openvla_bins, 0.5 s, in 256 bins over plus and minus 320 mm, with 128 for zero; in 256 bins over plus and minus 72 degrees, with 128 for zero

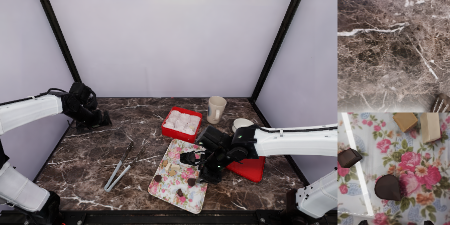R 121 237 617, -37 65 67, 22 -64 74, 50. L -313 67 741, 18 43 88, 96 -28 -6, 95. Camera 658, 0 -76 -65

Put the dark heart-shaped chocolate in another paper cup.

128 128 128 128 128 128 135 128 128 128 128 128 128 255
